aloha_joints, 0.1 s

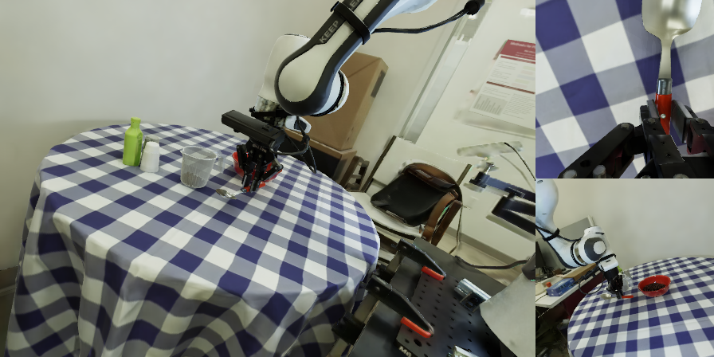R joints -1 33 1 -125 -7 158 92, 554 12 48, 2 -1 -100, 99 11 1, 15. Camera 200 500 314, 50 -79 -36, -74 -61 30
[-0.015, 0.575, 0.025, -2.177, -0.129, 2.763, 1.601, 0.19]

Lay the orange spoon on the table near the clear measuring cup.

[-0.026, 0.639, 0.039, -2.116, -0.123, 2.749, 1.574, 0.01]
